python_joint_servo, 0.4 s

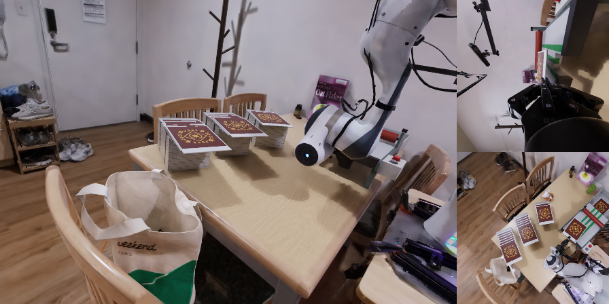R joints 12 28 7 -138 -78 86 78, 416 -139 170, 10 -99 -3, -1 3 -100, 4. Camera 152 821 439, 58 -70 -42, -71 -68 15
arm.servo_j([0.208, 0.497, 0.115, -2.408, -1.363, 1.505, 1.361])
arm.gripper.move(0.004)

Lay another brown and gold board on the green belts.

arm.servo_j([0.161, 0.566, 0.081, -2.386, -1.308, 1.487, 1.412])
arm.gripper.move(0.000)
